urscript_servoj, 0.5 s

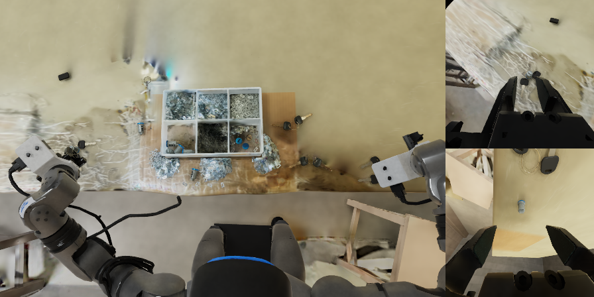R joints -64 -97 54 3 -13 -10 80, 258 -369 71, 12 -42 -90, 95 32 -2, 80. L joints -29 66 38 10 -103 79 73, 275 413 62, 54 45 -71, 65 -76 0, 30. Camera 150 6 701, 21 6 -97, 1 -100 -6
servoj([-1.1227, -1.6975, 0.9495, 0.0557, -0.2254, -0.1692, 1.4014]) # right
rq_move(5) # right
servoj([-0.5146, 1.1556, 0.6599, 0.1819, -1.7910, 1.3793, 1.2743]) # left
rq_move(160) # left

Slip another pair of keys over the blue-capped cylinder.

servoj([-1.1779, -1.6387, 0.8813, 0.3849, 0.1257, -0.2869, 1.5682]) # right
rq_move(163) # left
